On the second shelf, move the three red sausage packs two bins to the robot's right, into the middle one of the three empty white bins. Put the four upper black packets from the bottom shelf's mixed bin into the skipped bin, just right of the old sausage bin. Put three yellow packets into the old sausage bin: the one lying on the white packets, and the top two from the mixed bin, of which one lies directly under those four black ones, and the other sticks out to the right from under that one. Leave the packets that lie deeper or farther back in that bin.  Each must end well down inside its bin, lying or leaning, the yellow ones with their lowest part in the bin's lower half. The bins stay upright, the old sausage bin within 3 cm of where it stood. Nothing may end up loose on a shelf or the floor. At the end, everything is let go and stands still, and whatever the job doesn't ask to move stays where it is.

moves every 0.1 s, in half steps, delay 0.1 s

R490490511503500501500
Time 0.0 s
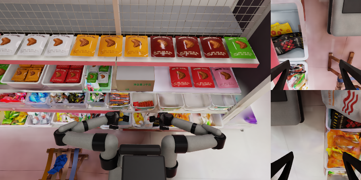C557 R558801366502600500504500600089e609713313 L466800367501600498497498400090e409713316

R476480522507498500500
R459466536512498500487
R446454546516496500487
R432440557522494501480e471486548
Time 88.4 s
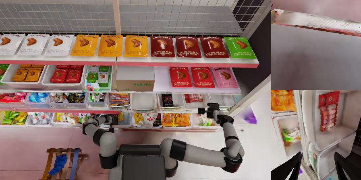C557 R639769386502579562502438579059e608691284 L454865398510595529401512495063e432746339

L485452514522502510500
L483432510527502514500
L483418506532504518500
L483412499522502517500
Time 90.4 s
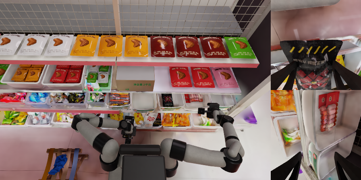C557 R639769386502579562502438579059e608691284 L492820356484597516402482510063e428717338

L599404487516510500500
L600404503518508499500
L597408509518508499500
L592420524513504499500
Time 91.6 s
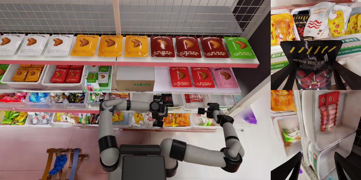C557 R639769386502579562502438579059e608691284 L549779384490595531401487507063e466707354

L570480582507492496500
L553494569514494501500e575494492
L544492565521496499500e565488489
L528498551526498501500
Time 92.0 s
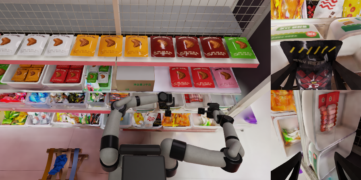C557 R639769386502579562502438579059e608691284 L561776401491593536400490500063e481708354

L518508541526498501500
L509524534525498503500
L508528533525498503500
L518542526518502503500
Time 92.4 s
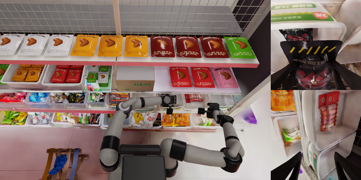C557 R639769386502579562502438579059e608691284 L565778410489584552401489497063e488709352

L529544525514504503500
L539542514493504500500
L548540499475504497500
L539536495471498494500
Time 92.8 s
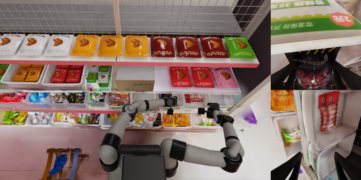C557 R639769386502579562502438579059e608691284 L570787414489584553401488498063e497715350

L528536488472496496500
L518536484477498497500
L511534487485498498500e521524497
L509522488492498498514e500522507
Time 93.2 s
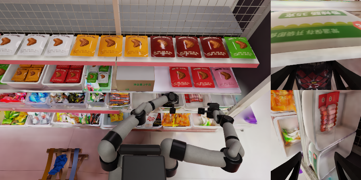C557 R639769386502579562502438579059e608691284 L573793414490592538401490497063e509718346

L500512493497498499514
L498504497498500501509
hold
L497500502
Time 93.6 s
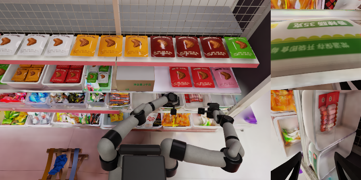C557 R639769386502579562502438579059e608691284 L575795413491593536400491497076e509720347

hold
hold
hold
hold
hold
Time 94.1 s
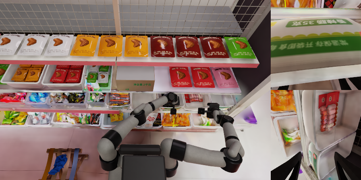C557 R639769386502579562502438579059e608691284 L575795413490593536400491497076e508720347

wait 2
L500486500504500500500
L501474497509502499500
L499454491512504493500
L492448486512504488500e414484535
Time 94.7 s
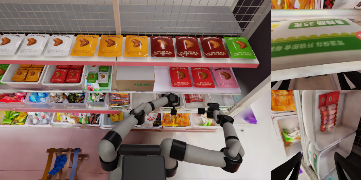C557 R639769386502579562502438579059e608691284 L575793411490592538400490498076e507719347

L473448479509504488500e401482537
L463448473506504487500
L448456457500502493500
L441462445495502496500
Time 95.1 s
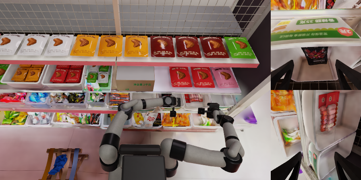C557 R639769386502579562502438579059e608691284 L573781404502589545400501504076e487714354

L428484438493498500500
L417500440490494503500
L409530443487492506500
L407544446486490504500
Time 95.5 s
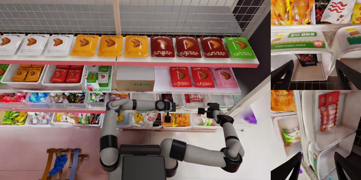C557 R639769386502579562502438579059e608691284 L560778390503592540400501504076e471709354

L403566456486488504500
L404578464485486502500
L407592474487484501500
L408594483490484499500
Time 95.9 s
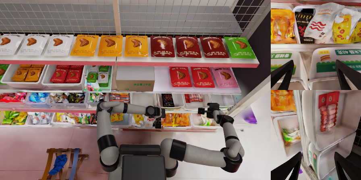C557 R639769386502579562502438579059e608691284 L541791382497595532400498497076e458710353

L417588490493484497500
L421584494493484497500
L432572499493486497506
L440564501495486496506
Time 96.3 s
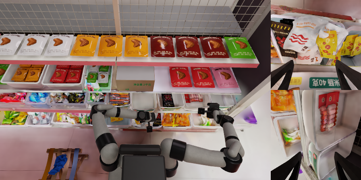C557 R639769386502579562502438579059e608691284 L525809380495596526401498487077e449716351

L449552508498486497506
L455546504496488498500
L477526500498494497500
L490510499
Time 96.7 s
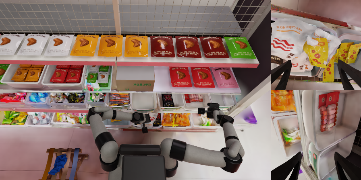C557 R639769386502579562502438579059e608691284 L516818381495597524402500479084e445721349

hold
hold
hold
hold
hold
